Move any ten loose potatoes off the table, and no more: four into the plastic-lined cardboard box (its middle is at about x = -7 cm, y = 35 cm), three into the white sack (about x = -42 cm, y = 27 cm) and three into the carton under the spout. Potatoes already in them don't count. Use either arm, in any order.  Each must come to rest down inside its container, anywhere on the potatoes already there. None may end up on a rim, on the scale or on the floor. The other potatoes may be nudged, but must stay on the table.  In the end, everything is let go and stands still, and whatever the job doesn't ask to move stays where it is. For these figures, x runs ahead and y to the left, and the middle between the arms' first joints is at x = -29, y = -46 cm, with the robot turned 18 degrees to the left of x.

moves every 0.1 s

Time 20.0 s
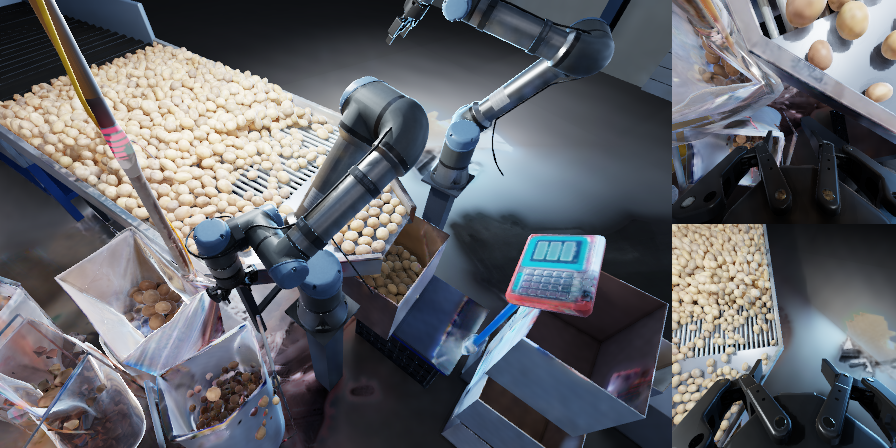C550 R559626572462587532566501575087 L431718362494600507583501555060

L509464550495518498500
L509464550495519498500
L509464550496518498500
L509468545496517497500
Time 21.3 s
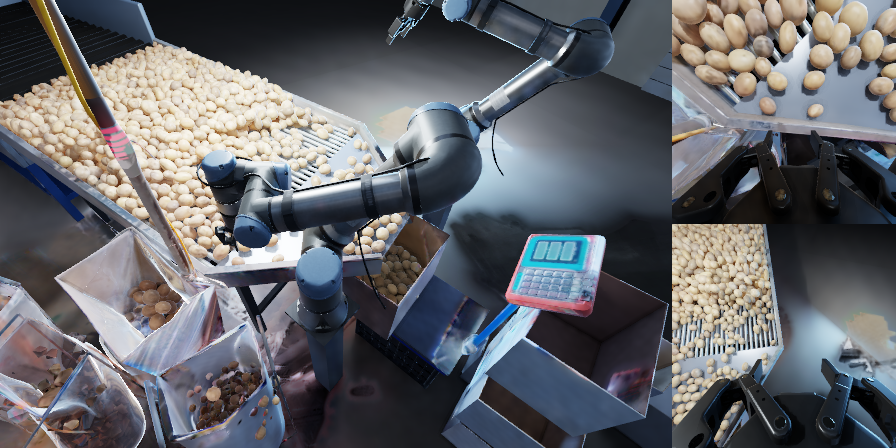C550 R559626572462587532566501575087 L439702390500600500597500525060

L553560530
L553555526
L529529511
L508507503
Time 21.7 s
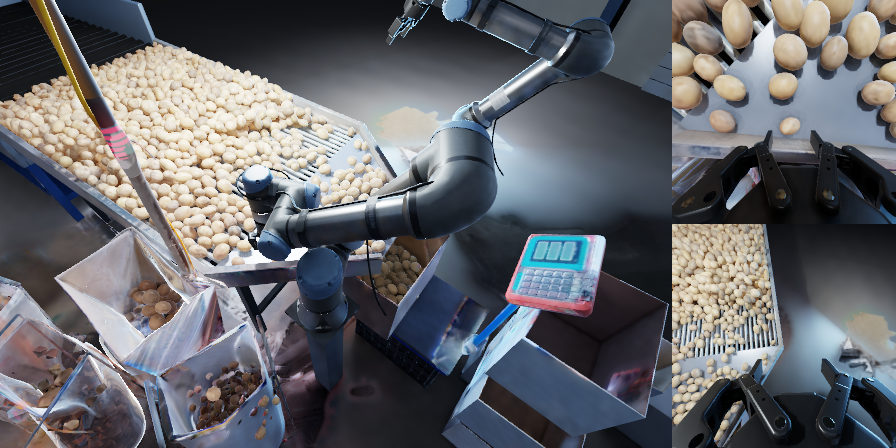C550 R559626572462587532566501575087 L454718397500600500597500524060

hold
hold
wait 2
L499505500
L500511500
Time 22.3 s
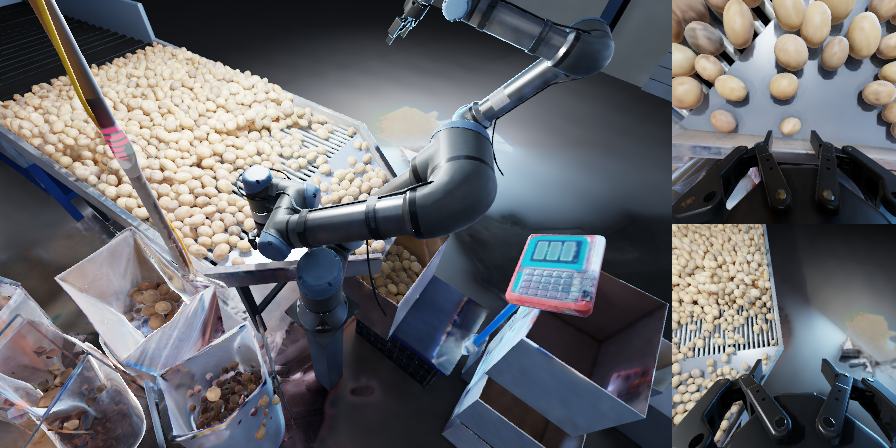C550 R559626572462587532566501575087 L454718397500600501597500524060

L501516500
L501516500
L501515500
L501516500
